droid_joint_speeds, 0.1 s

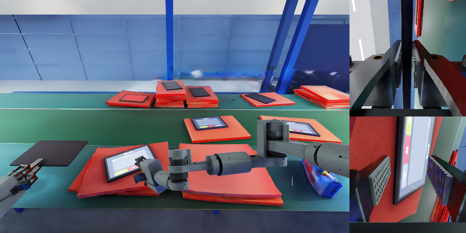R joints -22 98 22 -91 12 73 -20, 500 147 124, 65 49 -58, 46 35 81, 43. L joints 99 40 -42 -93 88 62 -67, 508 572 148, 100 -7 -1, -1 -1 -100, 9. Torso joints 77. Base. Camera 52 -2 638, 87 0 -50, 0 -100 0

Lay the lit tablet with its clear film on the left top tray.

[0.00, -0.03, 0.00, -0.01, 0.00, -0.02, 0.00, 0.43, 0.00, 0.00, 0.00, 0.00, 0.00, 0.00, 0.00, 1.00, 0.000, 0.000, 0.000, 0.00]
